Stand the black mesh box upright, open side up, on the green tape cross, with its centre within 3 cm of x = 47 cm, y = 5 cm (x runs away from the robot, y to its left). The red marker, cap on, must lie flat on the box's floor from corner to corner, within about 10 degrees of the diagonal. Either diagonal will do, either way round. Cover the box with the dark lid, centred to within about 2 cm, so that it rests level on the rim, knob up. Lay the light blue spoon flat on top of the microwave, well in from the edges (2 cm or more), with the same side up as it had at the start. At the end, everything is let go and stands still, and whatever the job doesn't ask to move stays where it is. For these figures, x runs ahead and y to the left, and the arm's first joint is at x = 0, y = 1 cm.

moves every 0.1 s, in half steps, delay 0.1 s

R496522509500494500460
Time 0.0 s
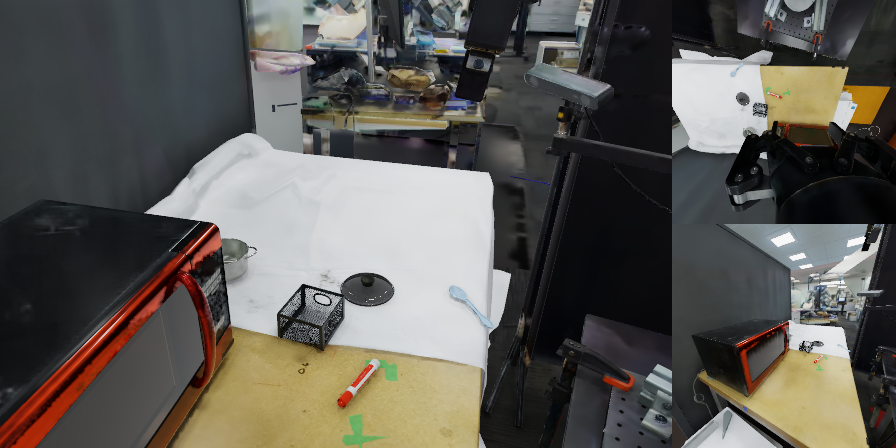C528 R529524359490598516473512405088e653468321

R492544519498488500460
R487584536496476497463
R482614551496466497473
R477642565495458495482
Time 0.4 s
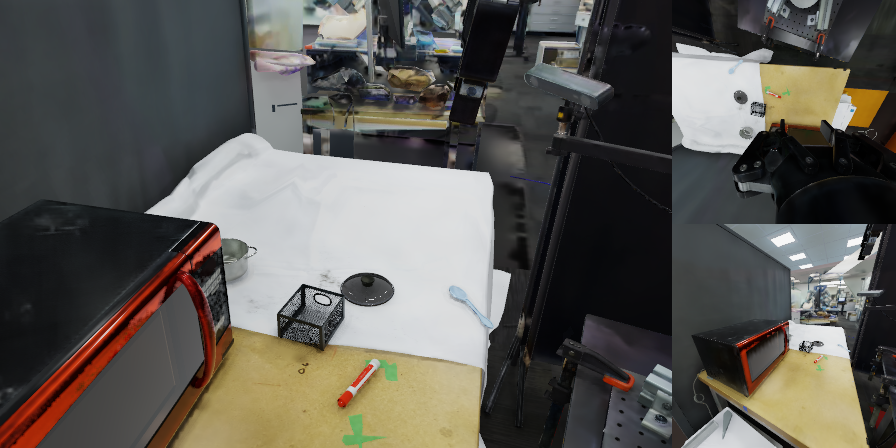C528 R528530361490598514479512403061e652467323

R475658573495452495492
R473668576495448493500
R473670576497444493500
R471670576497442493500
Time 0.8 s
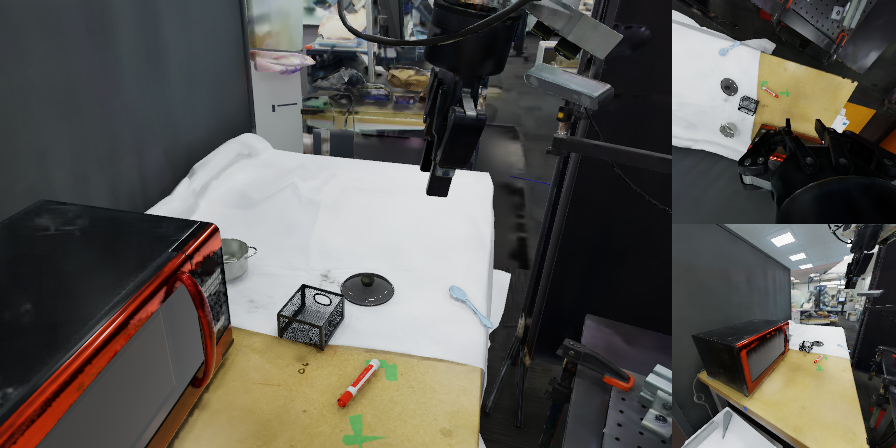C528 R525553371489599508502509400048e644463329

R469670575498440491500
R468670577498438489500
R466672579500436490500
R464674580500432490500
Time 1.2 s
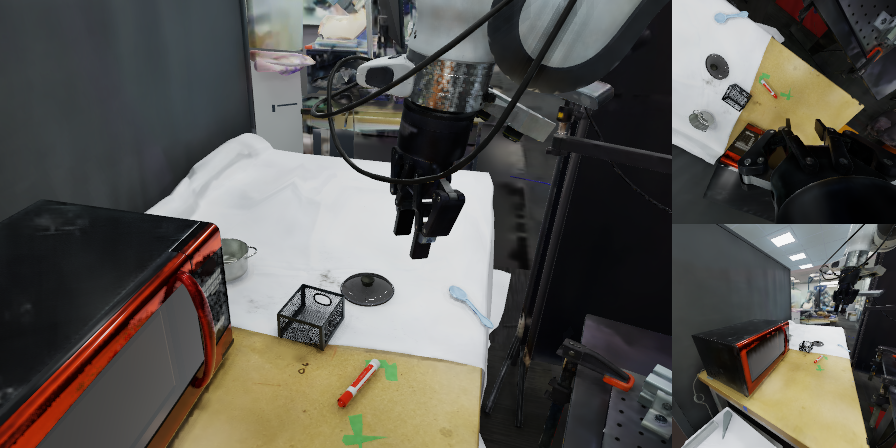C528 R523578381491600503531506405048e625458339

R459674582500430488500
R457674583500426488500
R452676586501424486500
R452676586502438490500
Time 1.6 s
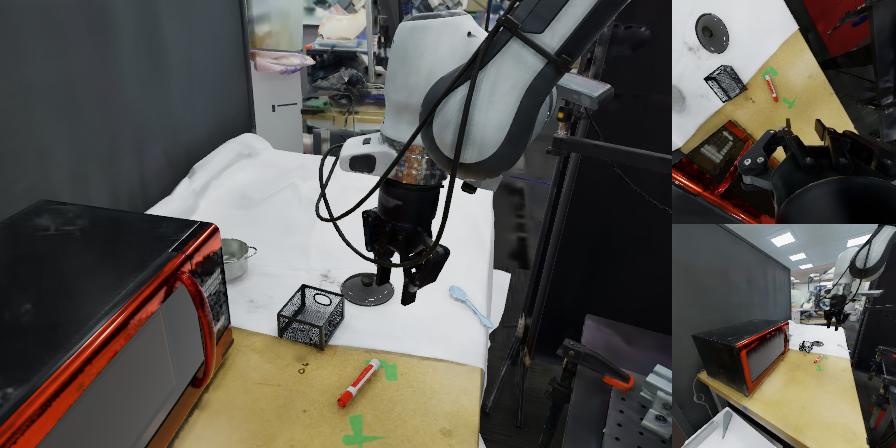C528 R520603391496600500563503422048e599460350

R454676587502456492500
R457676583501472496500
R457674581500482498500
R458666575500488500500
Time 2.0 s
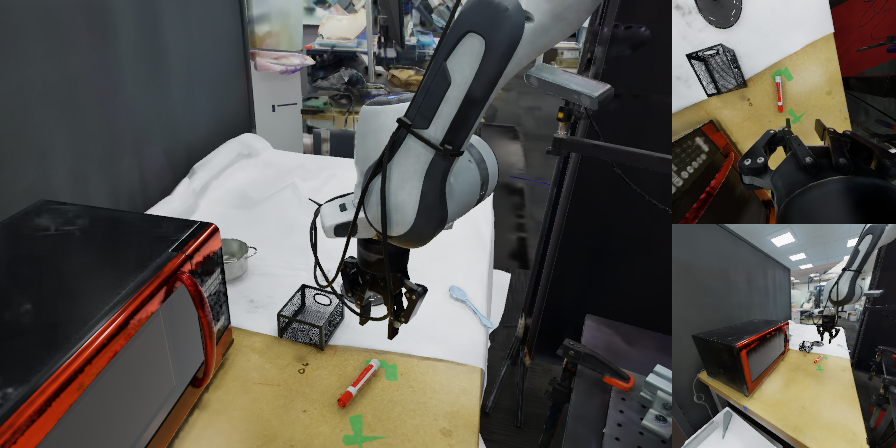C528 R517628402501600500579500439048e573472359

R460658569500490502500
R463628554500492502500
R467600542500492502500
R470560527499494504500
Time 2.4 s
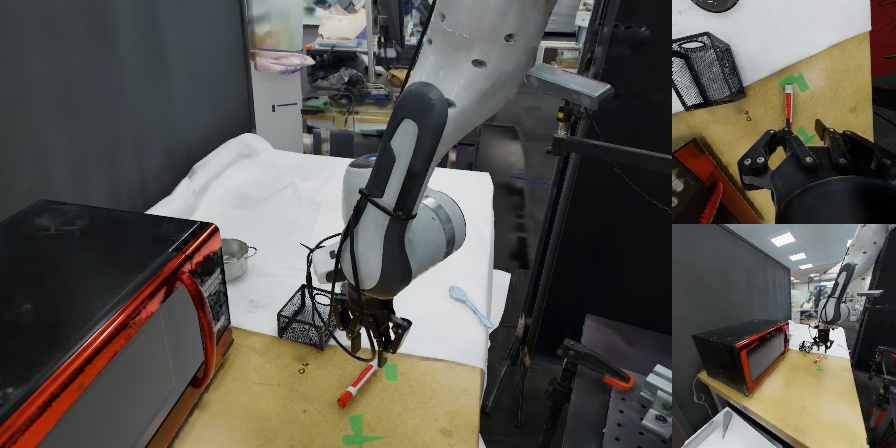C528 R514650410502600500582498443048e559488370

R474528517
R479508512
R484496511
R487494512
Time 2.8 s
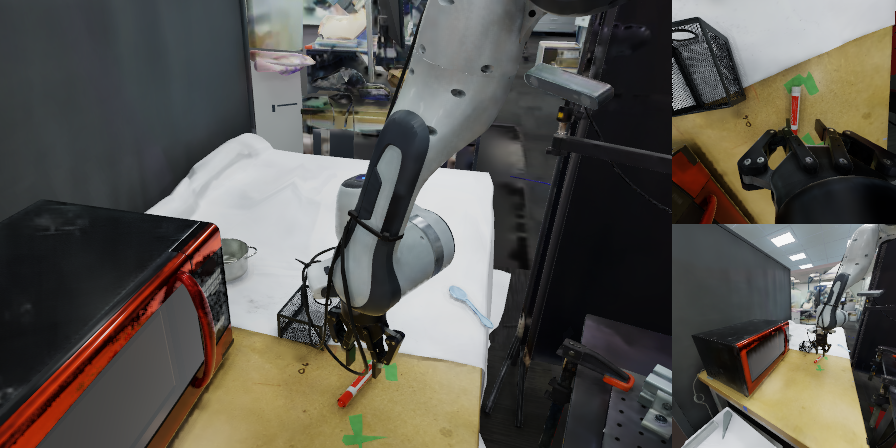C528 R512656412502600500583498444048e556495373

R490496510
R493496507
R495498505
hold
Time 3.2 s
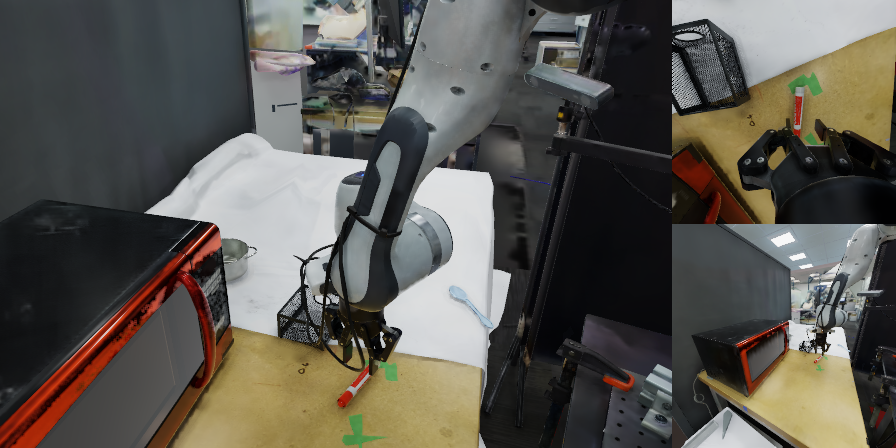C528 R511655413501600500583499445048e556495374

hold
hold
hold
hold
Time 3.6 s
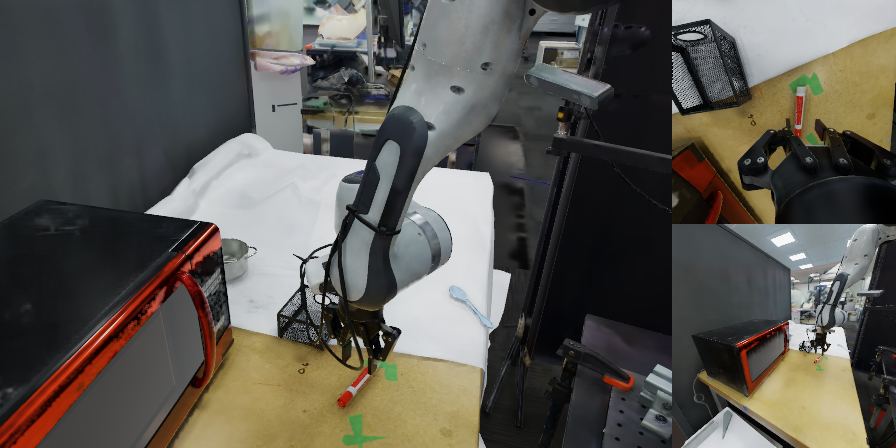C528 R511655413500600500583500445048e557495374

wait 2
R502518500
R504534503500502500500
R504552503
R501566504
R499562504
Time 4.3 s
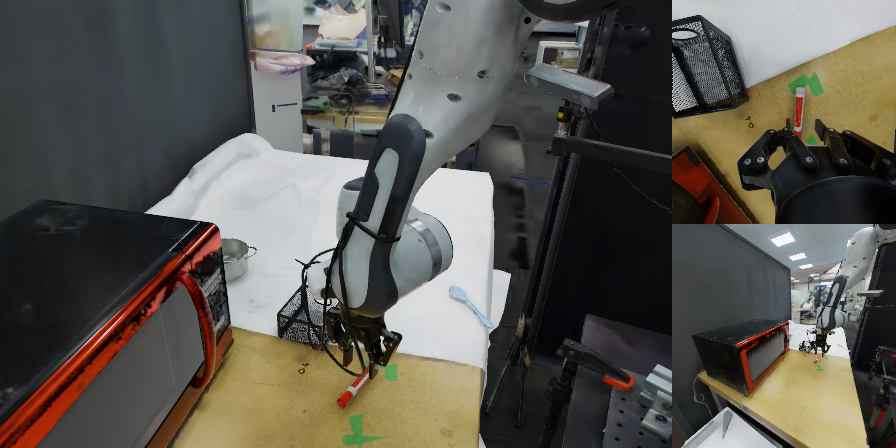C528 R511658413500600500583500444048e555497375

R497552505
R495534505
R493518505
R493508505
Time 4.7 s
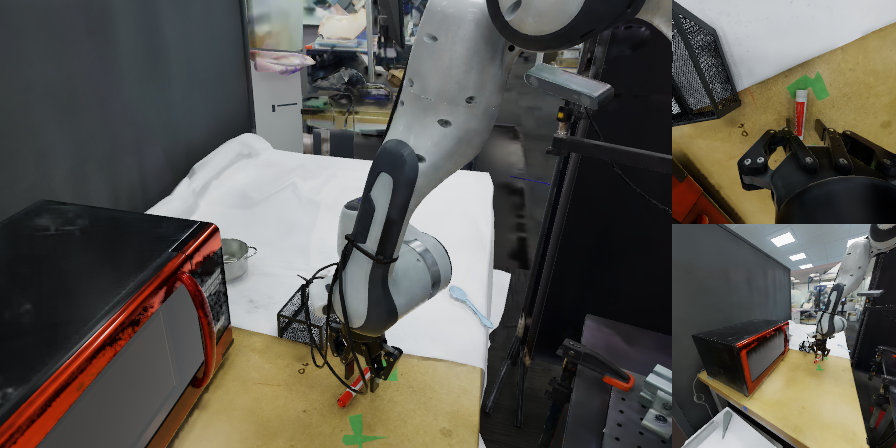C528 R512665413501600500583499444048e553503378

R495502503
hold
hold
R502502500500500498460
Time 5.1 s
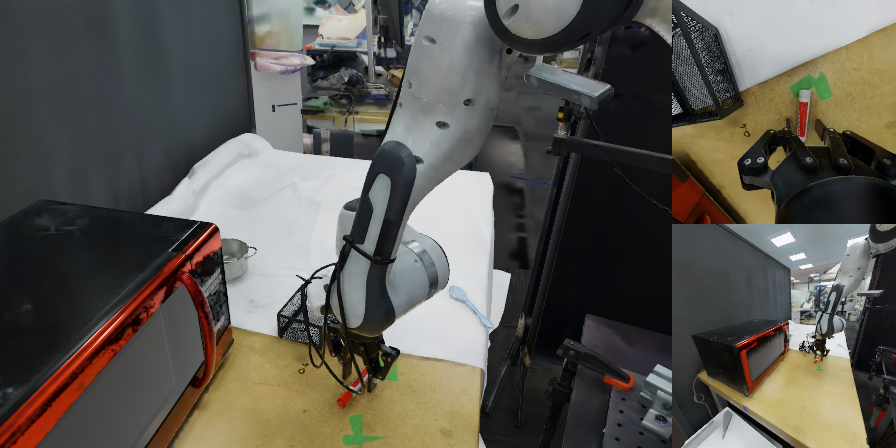C528 R511666413500600500583500444048e553503378

R502502498500500498460
R500502498500500498460
R500502498500500498464
R500500500500500498474
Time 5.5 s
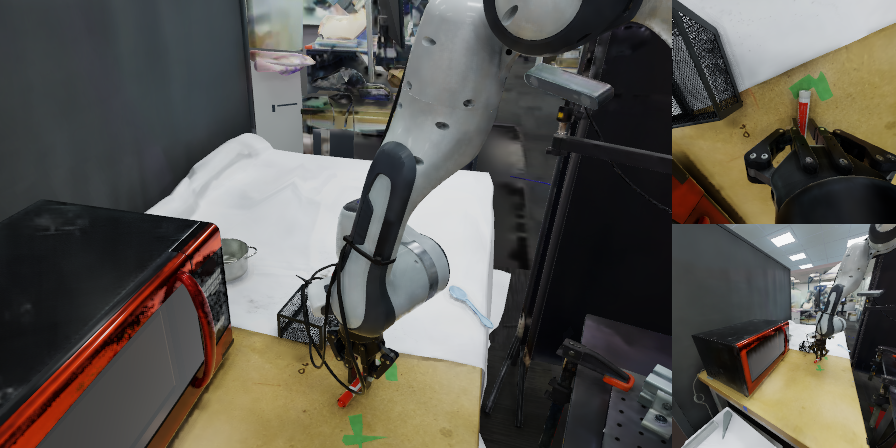C528 R511666413500600500583500444021e553504378

R500500500500500498483
R500500500500500498484
R502500498500500498484
hold
R504500501
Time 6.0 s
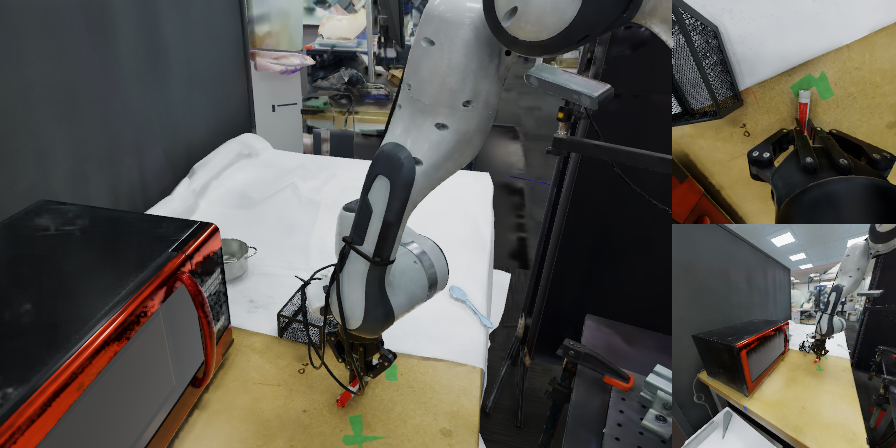C528 R511666413500600500583500444016e553504378

R504500501
R504500501
R504500501
hold
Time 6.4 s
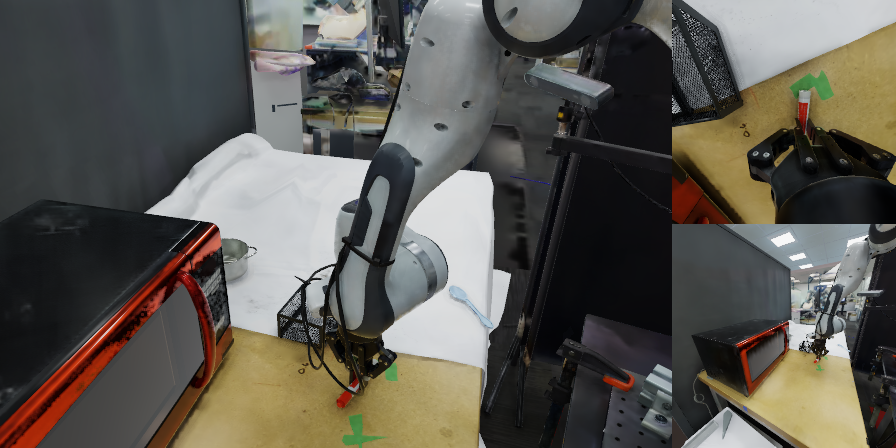C528 R511666413501600500583500444016e553504378

R502478502498502502490
R501456504497506504490
R487420524491514506490
R473388542485520511490
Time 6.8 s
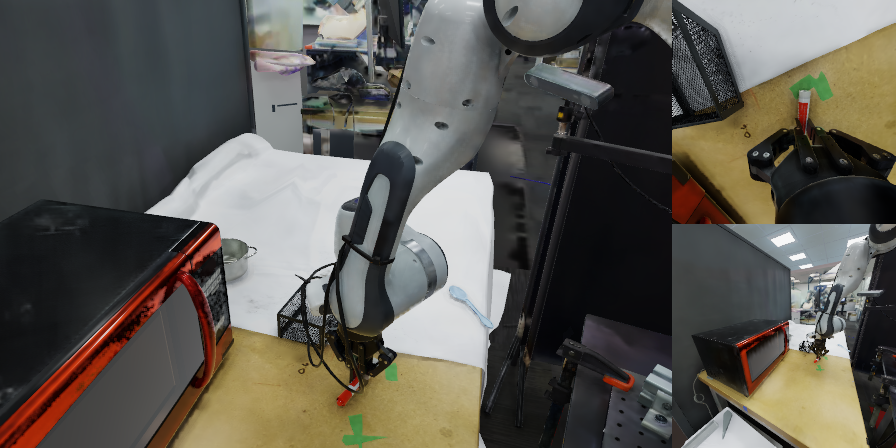C528 R511665414501600500582499442016e554502378

R451362570475534522490
R435352591469546531490
R421364611466556538490
R413382621467558542490
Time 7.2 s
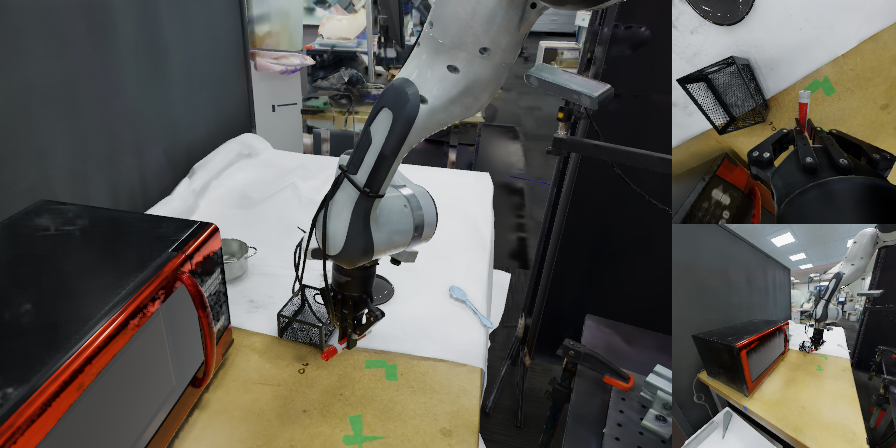C528 R504649425492599491570499429016e563495384

R407428618472550539490
R404466611476540536490
R413502587484528529490
R422526564487522524490
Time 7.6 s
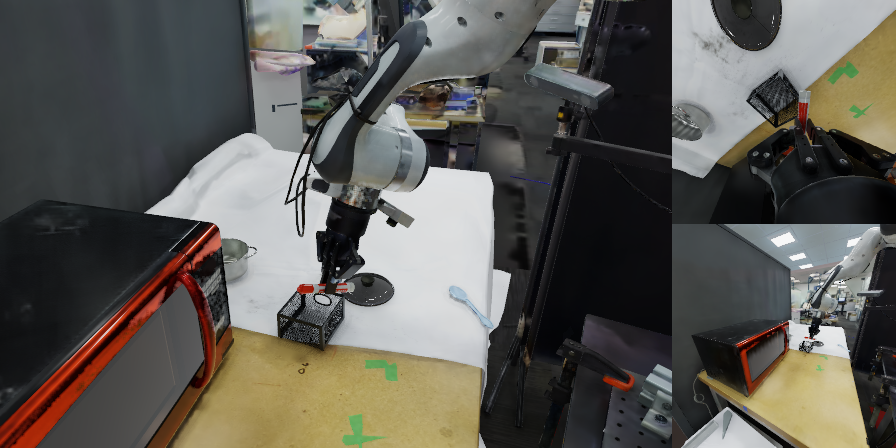C528 R495636444473595483550499413016e572495394

R442526535492514519490
R456516518493508513490
R466502507496504511490
R473492505498504510490
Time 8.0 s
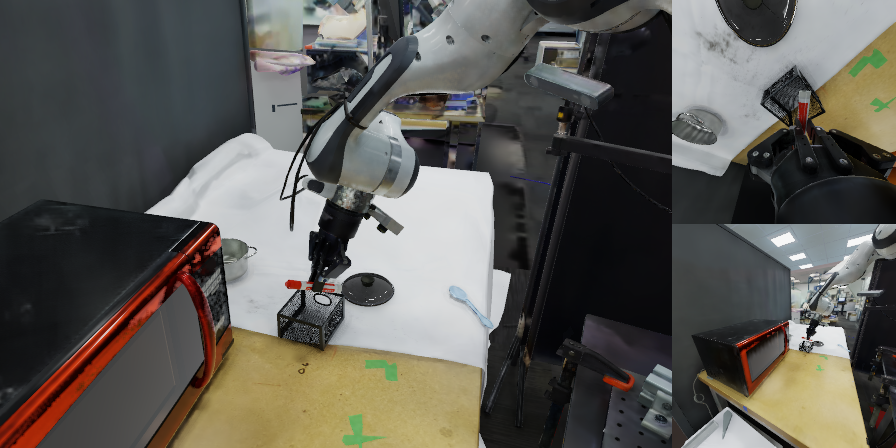C528 R489641450467593482545499410016e572503399

R477486502498504510490
R481488502498504508490
R487490502498502508490
R493494503
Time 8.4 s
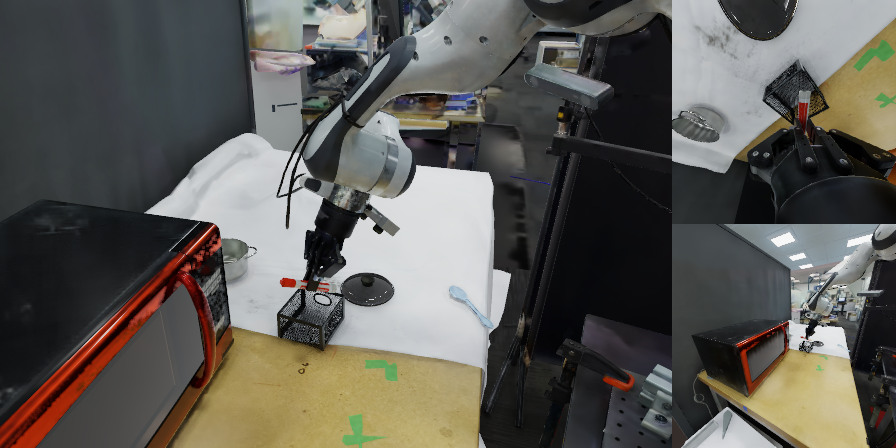C528 R487640450464591482543499410016e572503399

hold
hold
hold
R500504498
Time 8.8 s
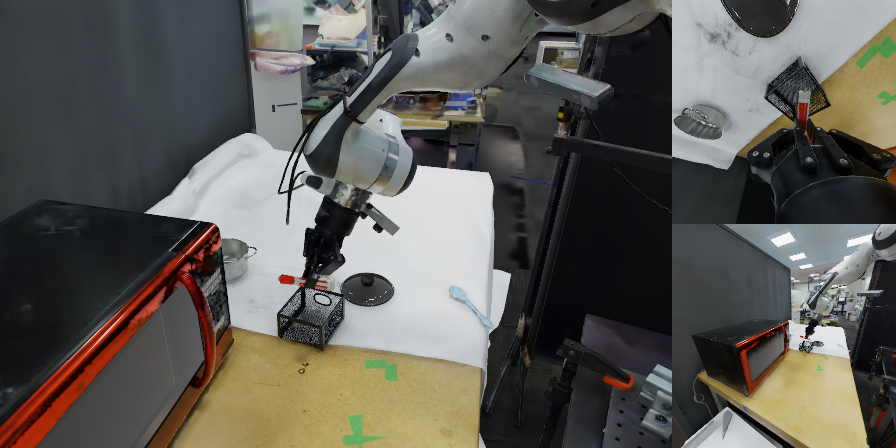C528 R486639450462591481543499410016e573503400

hold
hold
hold
hold
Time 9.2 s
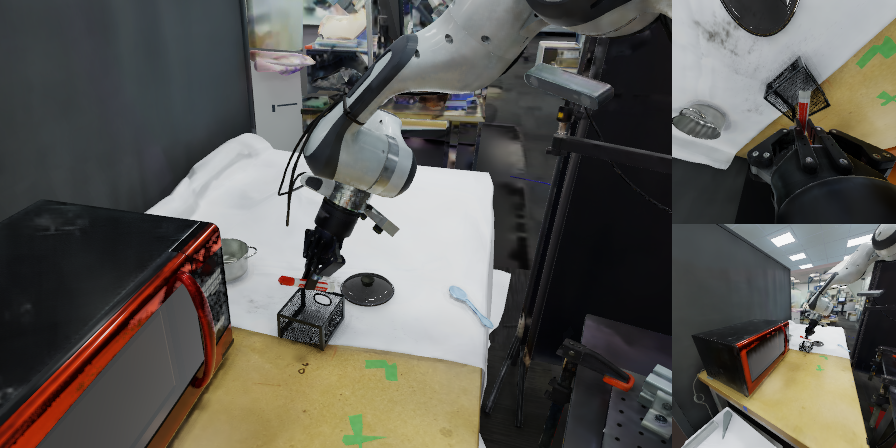C528 R486639450462591481543499410016e572504400

hold
R502518502
R501538504
R503554505
R503562507
R502562509500500498490
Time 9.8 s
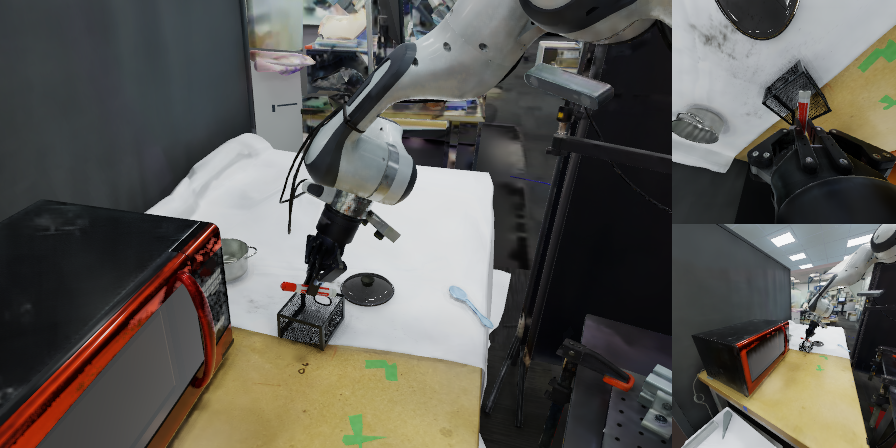C528 R487644450463591482543499410016e572506401

R502558513
R502554513
R501552515502498498490
R501544515505498495490
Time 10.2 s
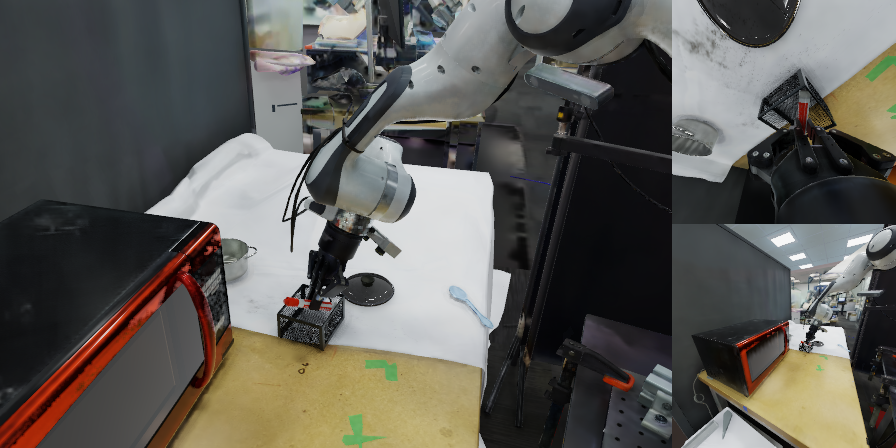C528 R488652450463591481543499410016e571512403

R502538513506498489490
R500530512513498478490
R498526510516498469490
R495524505520500459490
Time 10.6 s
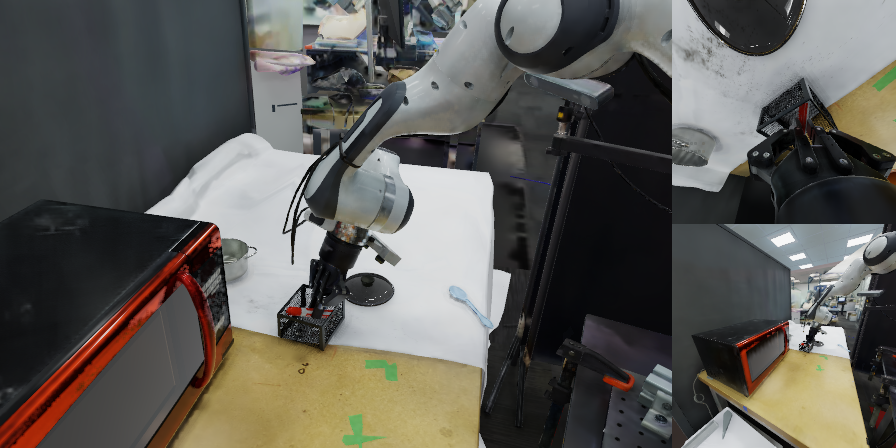C528 R489658451467593483543499410016e567516402

R493524503521500455490
R495524503522500453490
R499522506519500455490
R504518511516502462490
